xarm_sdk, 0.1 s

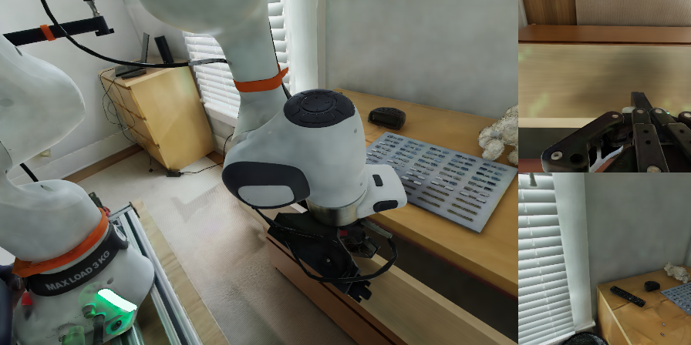R 384 -223 -41, 23 2 -97, -7 100 0, 0. Camera 121 -403 407, 40 69 -60, 79 -60 -16
arm.set_servo_cartesian([384.0, -222.8, -40.8, 179.7, 13.6, -176.0])
arm.set_gripper_position(1)

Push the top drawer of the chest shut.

arm.set_servo_cartesian([437.6, -221.0, -44.0, 179.5, 17.1, -177.1])
arm.set_gripper_position(2)
